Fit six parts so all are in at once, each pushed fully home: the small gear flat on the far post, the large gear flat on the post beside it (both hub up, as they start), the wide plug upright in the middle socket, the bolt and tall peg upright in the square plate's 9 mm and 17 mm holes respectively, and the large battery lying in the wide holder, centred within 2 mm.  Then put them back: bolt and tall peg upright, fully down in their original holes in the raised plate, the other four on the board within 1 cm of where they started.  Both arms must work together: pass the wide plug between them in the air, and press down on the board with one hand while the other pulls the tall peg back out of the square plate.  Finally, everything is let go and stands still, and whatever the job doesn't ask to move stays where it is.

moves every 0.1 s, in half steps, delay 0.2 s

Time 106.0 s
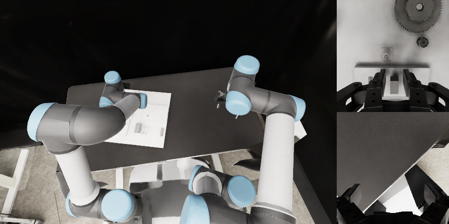C559 R569699362501600499580499440085 L433765410500600500599500488025

L500500500500500500488
L500500500500500500489
L500500500500500500489
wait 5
L500496500
L500494500
L500490500
L500488500
L500486500
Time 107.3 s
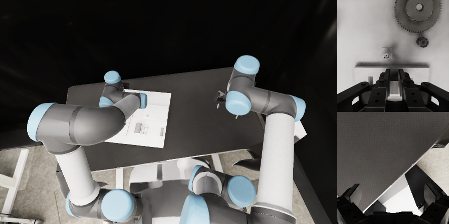C559 R569699362501600499580499440085 L433765410500600500599500488012

L500484500
L500482500
L501472501
L503462500
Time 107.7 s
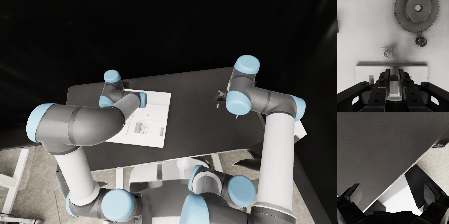C559 R569699362501600499580499440085 L433764410500600500599500488012

L503468500
L503476500
L503486500
L503492500
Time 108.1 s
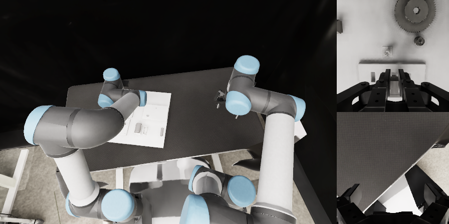C559 R569699362501600499580499440085 L433760410500600500599500488012

L503496500
hold
hold
hold
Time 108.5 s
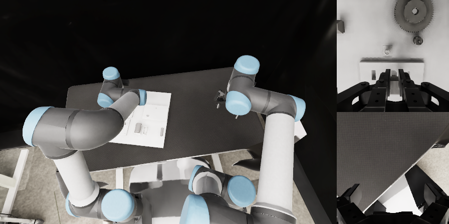C559 R569699362501600499580499440085 L434758410500600500599500488012

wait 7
L500504497
L500504497
hold
hold
hold
hold
hold
hold
R496506510503492497500 L501498501500496500490
R494514519506486497500 L501496501500490500490
R491520527508478494500 L504494501500484500490
R490526534508474494500 L504494501500482500490
R489528536510474495500 L506492503500480500490
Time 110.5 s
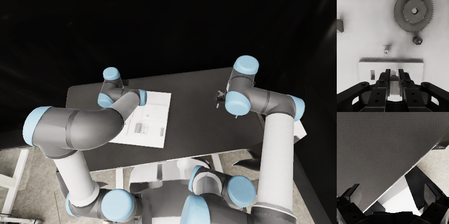C559 R569699363502600500581499442085 L434758410500600500599500490012

R488530537510474495500 L507490504501482499490
R486530539510474495500 L506488505503482500490
R486530539510474495500 L506488505503482500490
R485530540510476495500 L509486505503482500490
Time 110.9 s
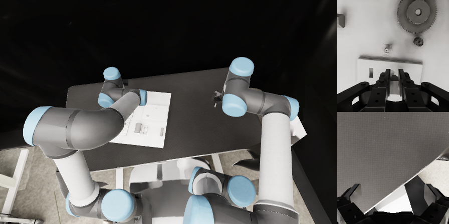C559 R568702367503600504587499451085 L434758409500600499600500498012

R489524530507482495500 L506488505501486499490
R489524530506482497500 L507488504500488500490
R487524529506482497500 L507488504500488500490
R486526533506482497500 L507486504500488500490
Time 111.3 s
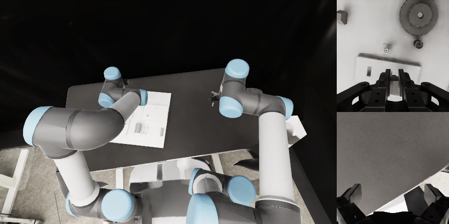C559 R566705372505600509591499459085 L435758410500600500600500505012

R485528535508480497500 L509486505503486500490
R483530536508480497500 L509486505503486500490
R483528536508480497500 L507486507503486500490
R483528536508480497500 L509486505503486500490
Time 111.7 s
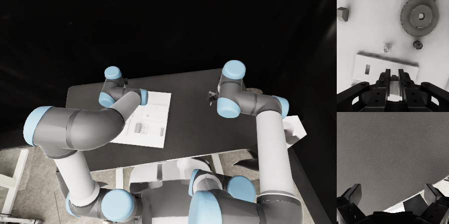C559 R565708375505599511594499465085 L436758410500600499600500509012

R480528536507480498500 L509486505501486499490
R480530536507480498500 L509484505500486500490
R480530536507480498500 L509484505500486500490
R479530538507480498500 L509484505500486500490
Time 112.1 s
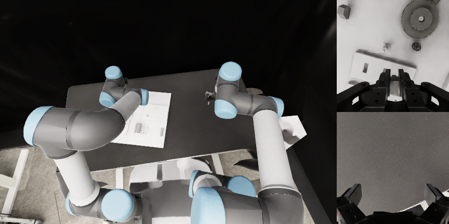C559 R563711380505599516597499474085 L437757410500600499599500516012

R479530538507480498500 L509484505503486500490
R482526529507484498500 L509486505503490500490
R482526529507484498500 L509486505503490500490
R479526529506484500500 L509486505503490500490
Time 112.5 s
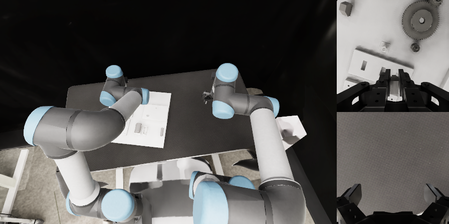C559 R561714385505598519598499482085 L438756410500600499598500522012

R477528531507482501500 L509486505503488500490
R478528534507482501500 L509486505500488500490
R476530535508482500500 L510486507500486500490
R476530535508482500500 L510486507500486500490
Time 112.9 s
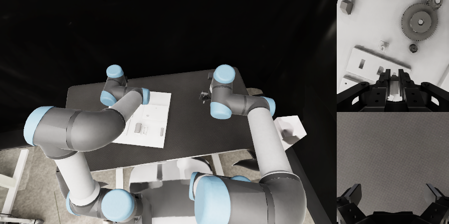C559 R559717388504597522599499488085 L439756410500600499596500527012

R477526531507484498500 L509488505503488500490
R476526529506484500500 L509488505503488500490
R476526529506482500500 L509488505503488500490
R473526530507482501500 L512488505503488500490
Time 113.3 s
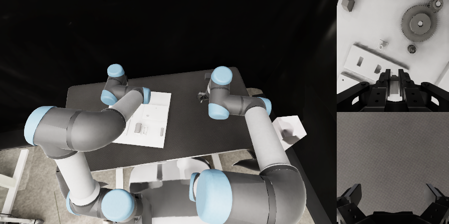C559 R557720392502597526600499494085 L440755411500600499595500531012

R472528531507480501500 L512488505500488500490
R472528531507480501500 L512486505500488500490
R470530533507480501500 L512486505500488500490
R474526528507484501500 L512486505500488500490
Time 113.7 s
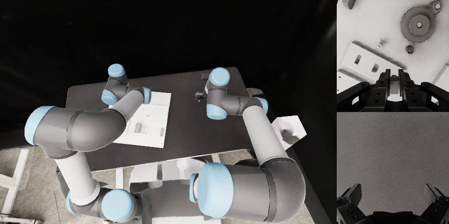C559 R553723396500596529600499502085 L441754411500600499593500537012

R473526527507484501500 L512486505503488500490
R473526527507484501500 L512486505503488500490
R470526527507482501500 L513486506503488500490
R469526528507482501500 L513486506503488500490
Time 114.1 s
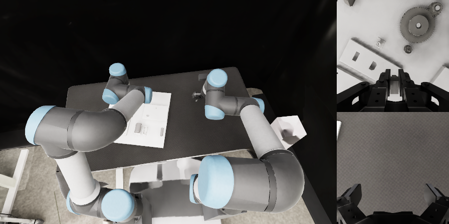C559 R550726400498595532600499510085 L442754411500600499591500542012

R466526529507480501500 L513488506501486501490
R466528529507480501500 L513486506500486500490
R470524524507484501500 L510488507500488500490
R470524524507484501500 L510488507501488499490
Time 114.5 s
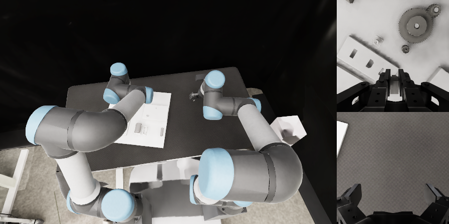C559 R547729403495594534599499517085 L444753412500600499589500547012

R469522523507484501500 L512488505503488500490
R466524523507482501500 L513488506503488500490
R463524523506480503500 L516488506503488500490
R462526524507480504500 L516488506500486500490
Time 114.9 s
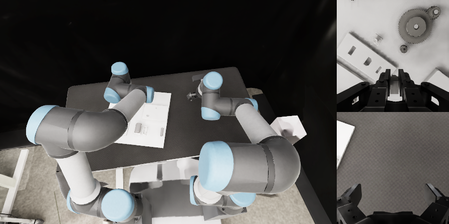C559 R544731406492593537597499523085 L445753412500600499586501551012

R462526524507480504500 L516488506500486500490
R468520520506484503500 L512488505500490500490
R467520519506484503500 L513488506501490499490
R465518517506482503500 L513490506503488500490
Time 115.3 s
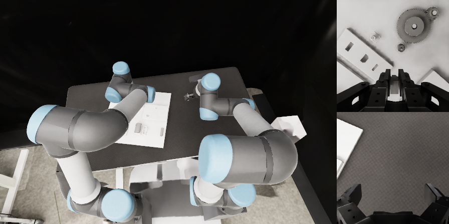C559 R539734409488591539595499531085 L447752412500600499583501556012

R461520519507482504500 L516490506503488500490
R458520519507480504500 L516488506503486500490
R457520520509480502500 L516488506500486500490
R457520520509480502500 L516488506500486500490
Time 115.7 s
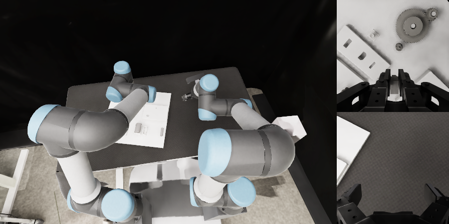C559 R535736412484590540593499537085 L448752413500600499580501560012

R457518520509480502500 L517488508500486500490
R456518519507480504500 L517488508501486499490
R454516518509478505500 L517490508501486499490
R453516516509478505500 L519492506501484499490
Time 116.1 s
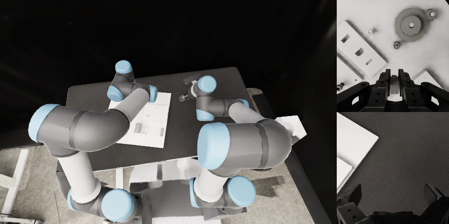C559 R531739414480589542589499545085 L450751413500600499576501565012

R453516516509478505500 L519492506500484500490
R454514515507480504500 L519492506500486500490
R454514515507480504500 L519492506500486500490
R453514514506480505500 L519494506500486500490
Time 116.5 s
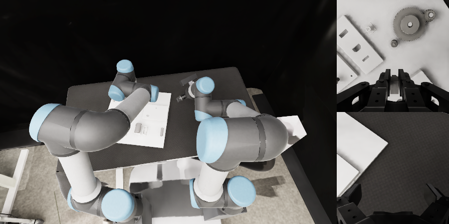C559 R525741416475587543585499552085 L452751414500600499572500569012

R451512512507478507500 L519494506500486500490
R450512511507478507500 L519494506500484500490
R450512511507478507500 L519494506500484500490
R455512508506480505500 L517496505500486500490
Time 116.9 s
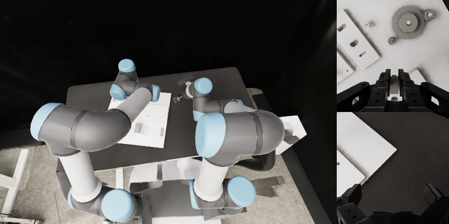C559 R521742417470585543581499558085 L454750414500600499568501573012

R455510508506480505500 L517496505500486500490
R454510506506480505500 L519496506500486500490
R452510505507478507500 L519496506500486500490
R449508505507478507500 L519496506500484500490
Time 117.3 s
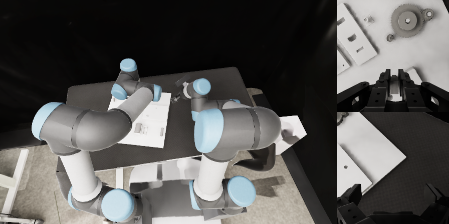C559 R514744418464583542575500566085 L456750414500600499563501578012

R448508504507478507500 L519496506500484500490
R456508503506480505500 L516496506500486500490
R455506502506480505500 L517496505500486500490
R453506501507480507500 L519496506501486499490
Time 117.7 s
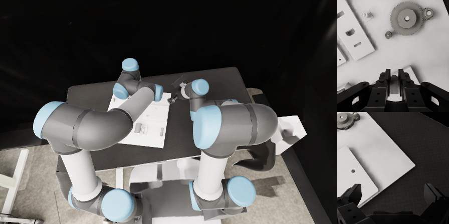C559 R509745419458581541569500572085 L458750415500600499558501582012

R452506499506478508500 L519496506501486499490
R449506500506476508500 L519496506501484499490
R448506498506476508500 L520496508500484500490
R460504499505482507500 L516496506500488500490
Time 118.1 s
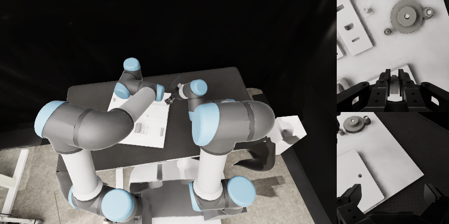C559 R504745419452579539563499578085 L460750415500600499552501585012

R459504498505480507500 L516496506500486500490
R457504496505480507500 L517498505500486500490
R455504496506478508500 L519498506500484500490
R453504495506476508500 L519498506500484500490
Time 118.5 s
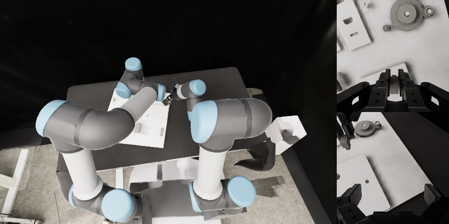C559 R498746419447576536556500583085 L462749416500600499547501588012

R453502495505476510500 L519498506500484500490
R456502495505478510500 L516498506500484500490
R459502495503478508500 L514498505500484500490
R462502495503480508500 L514496505500486500490
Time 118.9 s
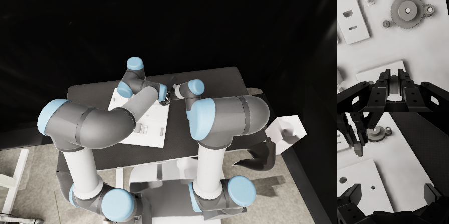C559 R493746418441574533548500588085 L464750416500600499541501591012

R466502493503480508500 L513496504500486500490
R469502493502482507500 L513496504500488500490
R473502494503484506500 L510498504500490500490
R474502496503486506500 L510498504500490500490
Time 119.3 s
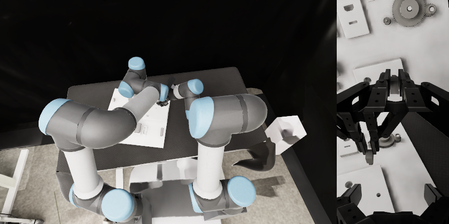C559 R489746418436571529541500591085 L466750417500600499535501594012

R477502495502488504500 L507498504501492499490
R479502497502488504500 L507498504501492499490
R480502495502488504500 L507498504501492499490
R483502495500488506500 L507498504500492500490
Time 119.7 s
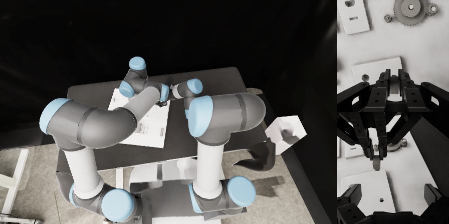C559 R486746417433569526536499593085 L467750417500600499531501595012

R484502496500490506500 L509498502500492500490
R484502496500490506500 L507498501500494500490
R487502496500492503500 L506498503
R489502498500492503500 L506498503500494500490
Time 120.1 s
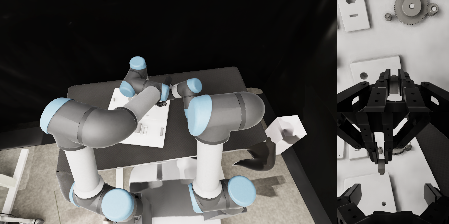C559 R484746417430568523531500595085 L467750417500600499528501596012

R489502498500492503500 L506498503
R489502498500492503500 L504498501
R489502498500492503500 L503498503500496500490
R489502498500492503500 L501498501
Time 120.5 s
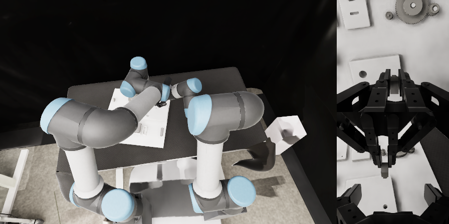C559 R483746416428567521528500596085 L468749417500600499525501597012

R490502496500492503500 L501500501500496500490
R490502496500494503500 L501500501
R490502496500494503500 L503500500500496500490
R490502496500494503500
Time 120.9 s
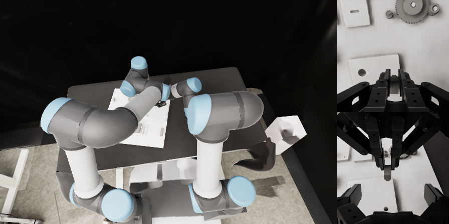C559 R481746416427566519525500597085 L468749418500600499523501597012

R490502499500494503500 L503500500500496500490
R491502498500494503500
R493502499
R496502499
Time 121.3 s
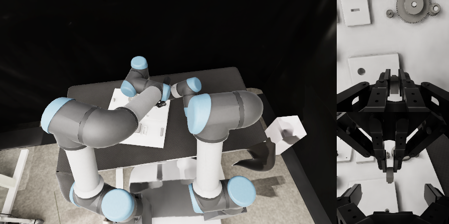C559 R481746416426565517523500597085 L469749418500600499522501598012

hold
hold
hold
hold
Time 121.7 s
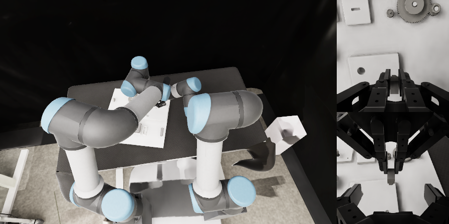C559 R480746416425564516521500598085 L469749418500600499521501598012

hold
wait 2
R497502497500500500460
R494506497500500500460
R493508496500500500460
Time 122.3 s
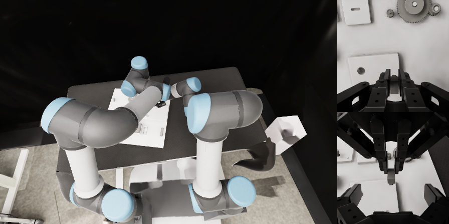C559 R480746416425564516521500598085 L469749418500600499521501598012

R491510498
R491510498500502500460
R492508500500502500464
R492508500500502500478
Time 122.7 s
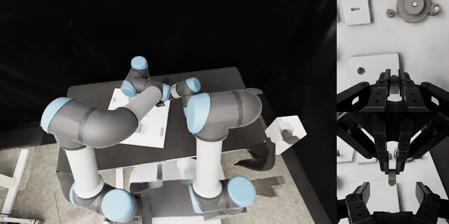C559 R479747415425564516521500598056 L469749418500600499521501598012

R494506500500500500482
R494506500500500500487
R496506502
R494504503
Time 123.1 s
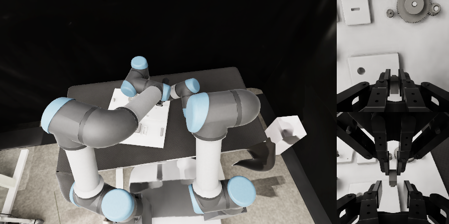C559 R478748415425564516521500598029 L469749418500600499521501598012

R494504503
R493504502
R493504502
R494504500
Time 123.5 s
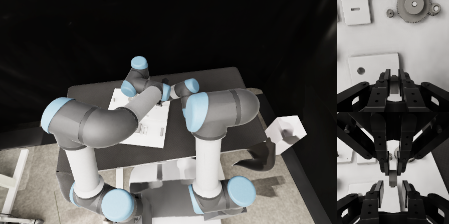C559 R478749415425564516521500598027 L469749418500600499521501598012

R496504502
R496504502
R494504503
R494504503
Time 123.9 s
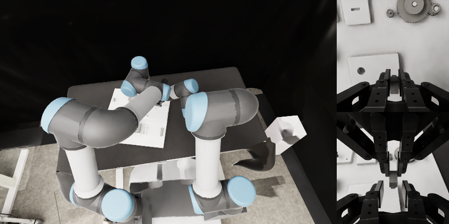C559 R477749415425564516521500598027 L469749418500600499521501598012

R496504502
R496504502
hold
hold
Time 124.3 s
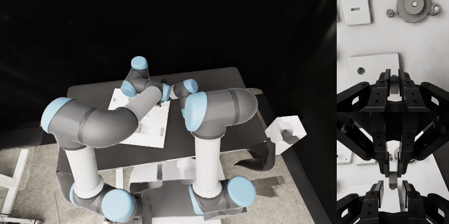C559 R476750416425564516521500598027 L469749418500600499521501598012

hold
hold
hold
R501500501500500500473
R500500500500500500473
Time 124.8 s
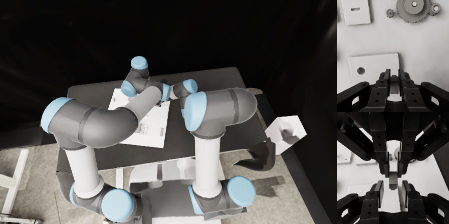C559 R476750416425564516521500598027 L469749418500600499521501598012

R500500500500500500473
hold
R500500500500500500481
R500500500500500500489
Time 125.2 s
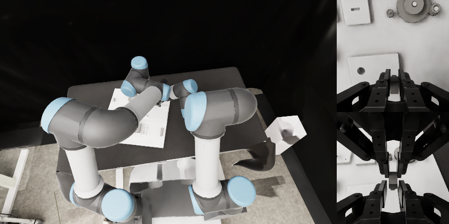C559 R476750416425564516521500598015 L469749418500600499521501598012

R500500500500500500489
R500500500500500500489
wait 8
L500500500500500500515
L500500500500500500515
L500500500500500500515
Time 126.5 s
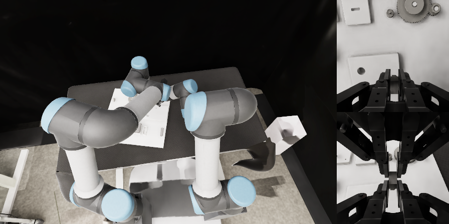C559 R476750416425564516521500598011 L469749418500600499521501598012

L500500500500500500515
L500500500500500500506
hold
hold
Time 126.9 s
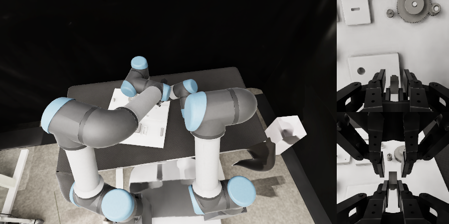C559 R476750416425564516521500598011 L469749418500600499521501598026

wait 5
L496492502
L493484502
L472458507500500500540
L452432511500500500540
L457438512501500499540
L465450509501500499540
